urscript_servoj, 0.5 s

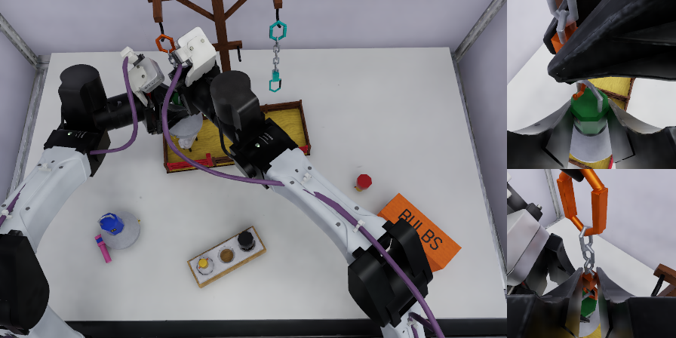R joints 39 121 106 12 -3 0, 494 114 297, 74 67 -5, 67 -74 0, 16. L joints -8 108 78 11 53 16, 486 118 212, 47 -86 -21, -88 -47 -2, 36. Camera 68 -35 899, 37 2 -93, 0 -100 -2
servoj([0.6816, 2.1195, 1.8499, 0.2128, -0.0495, -0.0050]) # right
rq_move(208) # right
servoj([-0.1358, 1.8923, 1.3673, 0.1937, 0.9168, 0.2838]) # left
rq_move(149) # left

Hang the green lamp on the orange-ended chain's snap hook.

servoj([0.6722, 2.1307, 1.8479, 0.2257, -0.0732, -0.0062]) # right
rq_move(255) # right
servoj([-0.1237, 1.9289, 1.3060, 0.3567, 0.9082, 0.1950]) # left
rq_move(255) # left
